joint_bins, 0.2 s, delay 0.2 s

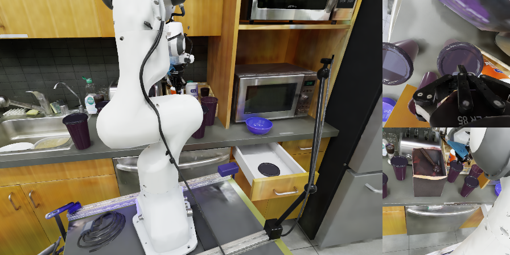R joints 3 12 -27 -118 5 134 45, 555 -236 344, 7 -6 -100, 95 32 5, 0. Camera -459 74 710, 82 -31 -48, -35 -94 0

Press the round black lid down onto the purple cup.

128 130 128 127 128 131 128 0
